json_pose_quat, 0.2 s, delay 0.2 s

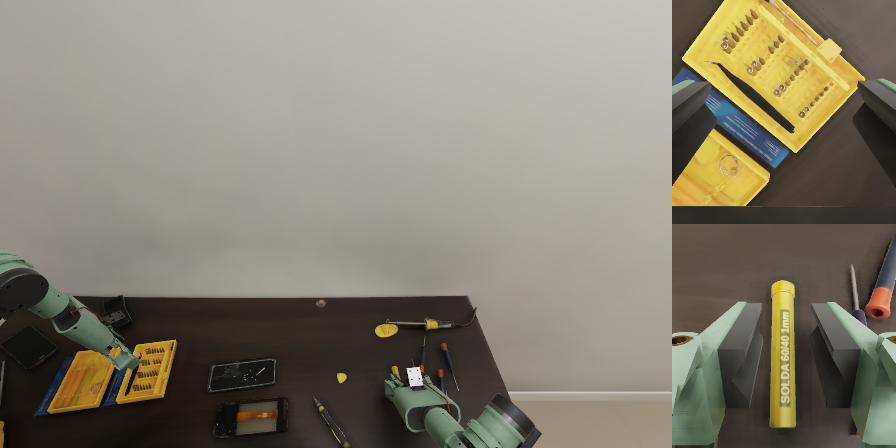R 478 -159 44, 70 8 -71, 11 -99 0, 25. L 498 470 120, 16 -13 -98, -64 -77 -1, 67. Base. Camera 100 2 793, 80 0 -61, 0 -100 1
{"right": {"position": [0.478, -0.159, 0.044], "rotation": [0.021, -0.924, -0.049, -0.379], "gripper": 0.025}, "left": {"position": [0.498, 0.470, 0.120], "rotation": [0.033, 0.935, -0.338, 0.100], "gripper": 0.067}, "base": [0.000, 0.000, 0.000]}

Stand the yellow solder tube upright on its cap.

{"right": {"position": [0.485, -0.155, 0.022], "rotation": [0.022, -0.923, -0.047, -0.381], "gripper": 0.024}, "left": {"gripper": 0.070}}
